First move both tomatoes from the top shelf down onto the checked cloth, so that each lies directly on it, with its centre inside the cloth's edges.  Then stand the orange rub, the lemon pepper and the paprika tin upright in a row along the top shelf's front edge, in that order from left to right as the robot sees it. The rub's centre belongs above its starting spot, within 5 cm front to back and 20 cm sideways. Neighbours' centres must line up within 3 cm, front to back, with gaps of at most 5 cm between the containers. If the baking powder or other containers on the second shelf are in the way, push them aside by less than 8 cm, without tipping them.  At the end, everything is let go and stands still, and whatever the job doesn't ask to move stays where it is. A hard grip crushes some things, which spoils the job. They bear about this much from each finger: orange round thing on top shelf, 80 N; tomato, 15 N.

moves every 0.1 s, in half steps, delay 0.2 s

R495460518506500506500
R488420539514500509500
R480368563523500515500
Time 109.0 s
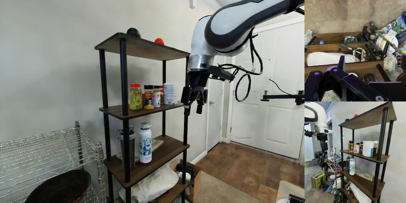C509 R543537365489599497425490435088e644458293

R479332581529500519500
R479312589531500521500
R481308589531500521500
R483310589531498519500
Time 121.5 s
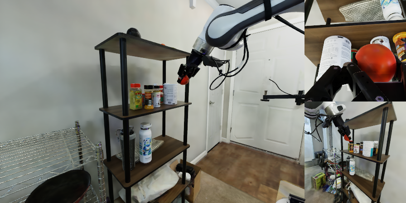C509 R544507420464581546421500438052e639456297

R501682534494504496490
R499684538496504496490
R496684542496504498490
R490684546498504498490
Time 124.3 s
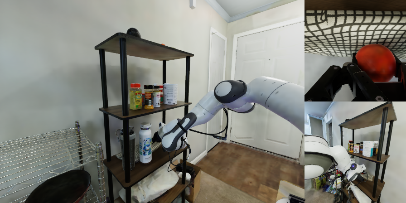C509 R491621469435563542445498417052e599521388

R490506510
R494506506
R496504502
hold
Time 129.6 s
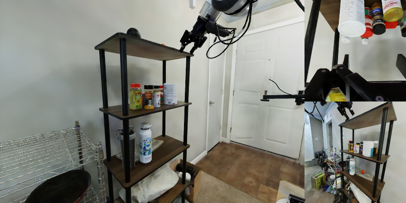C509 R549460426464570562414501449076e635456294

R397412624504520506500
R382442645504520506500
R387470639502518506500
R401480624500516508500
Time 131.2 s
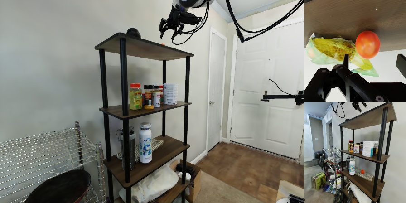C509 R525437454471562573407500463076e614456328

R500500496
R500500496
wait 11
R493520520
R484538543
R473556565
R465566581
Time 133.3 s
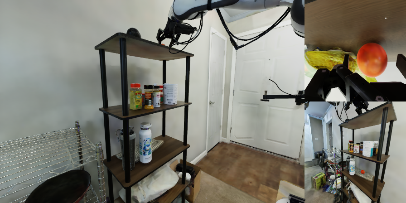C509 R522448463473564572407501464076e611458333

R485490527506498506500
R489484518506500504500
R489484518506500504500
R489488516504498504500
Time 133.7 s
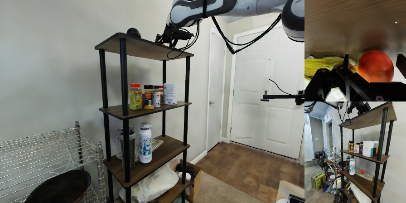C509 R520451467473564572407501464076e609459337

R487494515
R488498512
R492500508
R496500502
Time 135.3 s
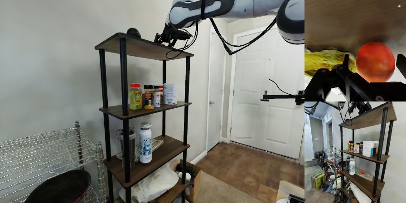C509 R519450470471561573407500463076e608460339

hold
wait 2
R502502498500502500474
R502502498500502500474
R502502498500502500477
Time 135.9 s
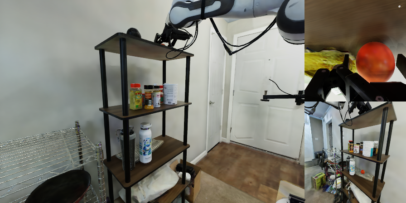C509 R519450470471561573407500463074e608460339

R502502498500502500486
R502502498500502500495
R502502498
hold
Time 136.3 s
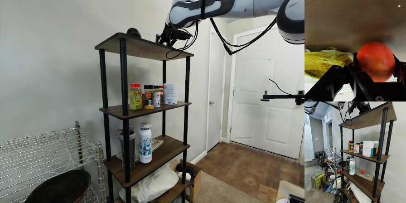C509 R519449470471561573407500463050e608460339

hold
hold
hold
hold
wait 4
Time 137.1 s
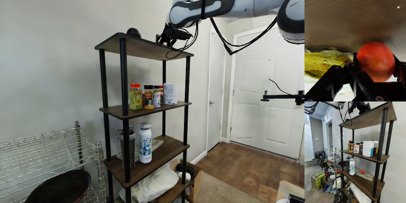C509 R519450469471561573407500463050e608460339

hold
R506474490
R509446480
R511424472
R509408472
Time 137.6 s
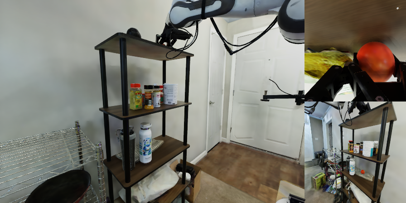C509 R520449468472562573407500464050e609460338

R503426482
R498450496
R494472506
R492484512
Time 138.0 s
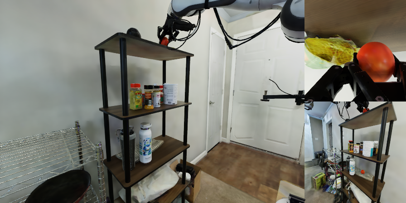C509 R522440464473562574406500466050e609459337

R490484512502494500500
R490484512502494500500
R490484512502494500500
R490482508
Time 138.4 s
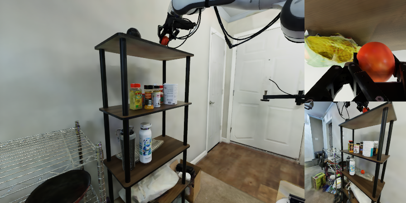C509 R522439463473562573406500466050e608459337

R492482504
R494484498
R496490496
R498496496
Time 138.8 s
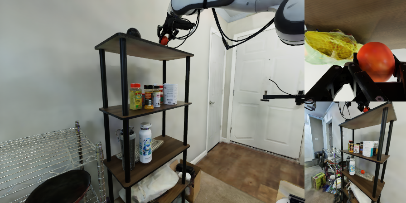C509 R521438465472562574407501464050e607461340

hold
hold
hold
hold
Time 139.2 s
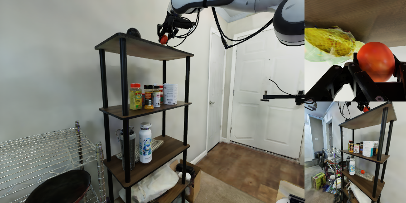C509 R521437465471562573407500463050e607461340

hold
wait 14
R531500467498496498500
R560502438496492498500
R594502402494486496500
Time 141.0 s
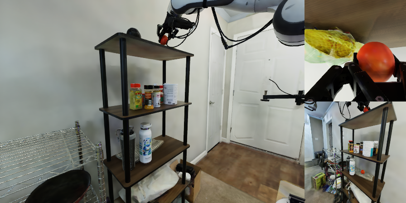C509 R521438465471562573407500463050e609460338

R619500377496484496500
R635512363494484494500
R641526358494484494500
R631568371492486492500
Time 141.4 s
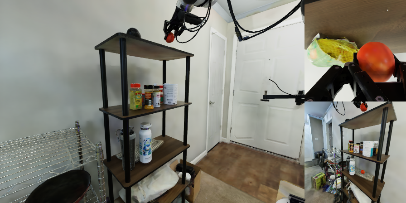C509 R531437453466566567410499456050e616456326

R620606383490486492500
R587654417488490492500
R558682444488494492500
R529698473490496494500
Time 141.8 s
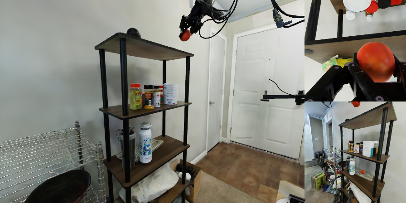C509 R550443436464570562414500449050e627454305

R510702492492498496500
R502698502492500496500
R500692506492500496500
R500686506494500496500
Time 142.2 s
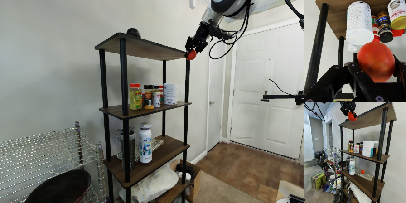C509 R556472431466576555415500448050e633456294

R498682506494500498500
R496680506494500498500
R492682510494500496500
R490682512494500496500
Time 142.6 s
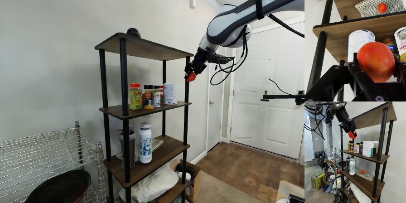C509 R557502432470581551414500449050e633456295

R487682517494500496500
R485684519494498496500
R481684521494498496500
R475684527494498498500
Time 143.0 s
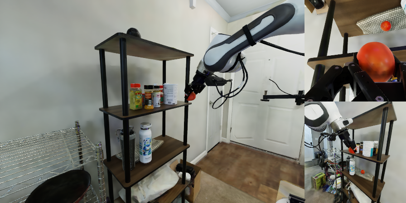C509 R558531432473584547414500449050e630455301

R471684533496498498500
R464684545
R458686554
R451684566
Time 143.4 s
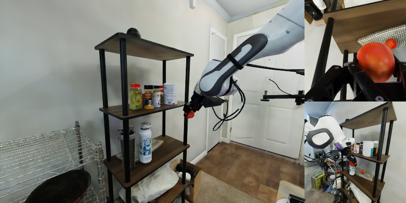C509 R558558434475586544414500450050e623454316

R443684576504498504500
R426672593508496506500
R412664608512494510500
R395640620517490513500
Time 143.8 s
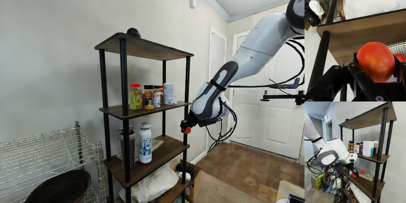C509 R555585440475587543414500450050e612459338

R379618631519486515500
R365582635523482519500
R357556636525478521500
R353534634525476521500
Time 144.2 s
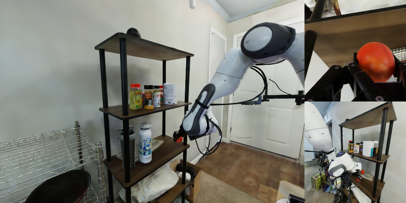C509 R544604453470583547416500446050e603474361

R353522630525474523500
R353516628527474523500
R353516628527474523500
R368530615525478523500
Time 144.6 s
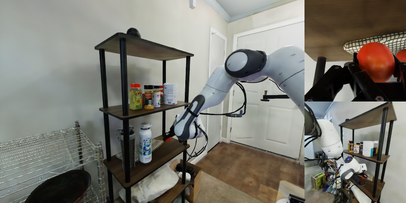C509 R527609469458575551423499437050e600490376

R380542605523482521500
R413562577517488515500
R438574554512492512500
R457556534508494508500
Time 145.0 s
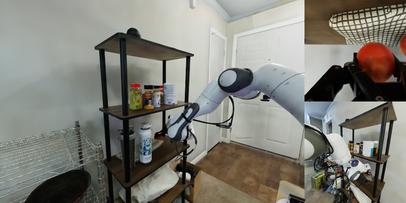C509 R511612482447566552430500429050e601507385

R465532521506496508500
R471508517506496506500
R474500511506496506500
R476502507504496504500
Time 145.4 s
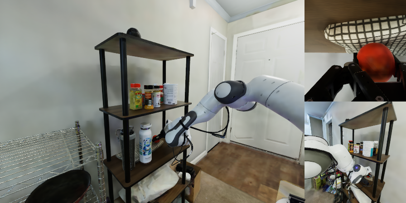C509 R508620487444564553431500428050e600520389

R476502503504496504500
R480504503
R486502503
R492502500
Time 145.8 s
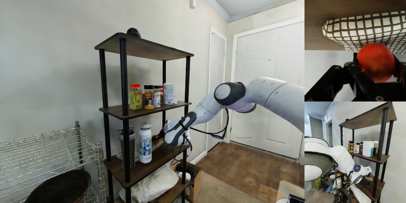C509 R506620488443563553432500427050e600522389

hold
hold
hold
hold
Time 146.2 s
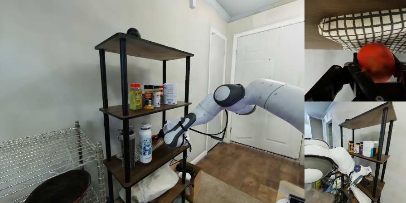C509 R505621488442562553432500427050e600524389

hold
R500498498500500500521
R500500498500500500521
R500500498500500500517
R502500498500500500509
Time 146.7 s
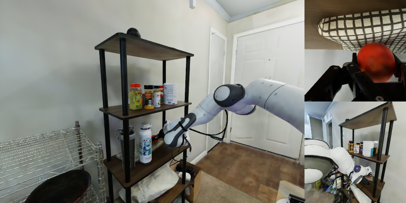C509 R505621488442561554432500427057e600524389

hold
hold
hold
hold
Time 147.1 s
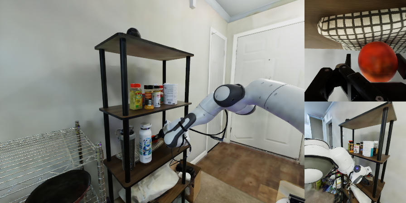C509 R505620488442561554432500427070e600523389

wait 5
R523476477494502494500
R542452456490504488500
R585442423481514483500
R624438393475522479500
R653444368471530475500
R672450349469534475500
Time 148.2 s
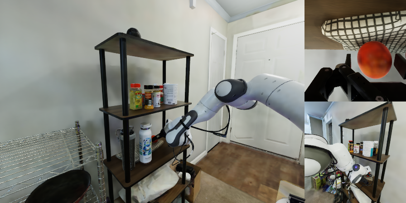C509 R509618484445565553430499428070e600515387

R678440341469534475500
R676428337471534475500
R656394344473528479500
R636368347475522481500
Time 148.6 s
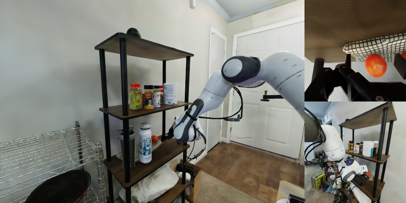C509 R533611466462577551419499441070e601488373

R605336360477514485500
R585318369480510489500
R561306378486504493500
R543304380490500496500
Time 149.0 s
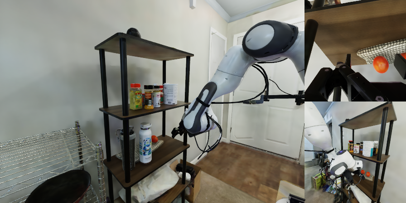C509 R547595452471583548415501447070e605469354

R524308385496496502500
R510312388500494506500
R490316392506490510500
R478320397510486512500
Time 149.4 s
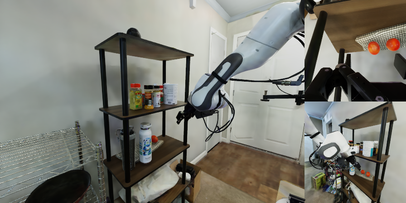C509 R551561439471583548415501447070e618455324

R460328401515484513500
R446334404517480515500
R424348409519478517500
R406360412519474519500
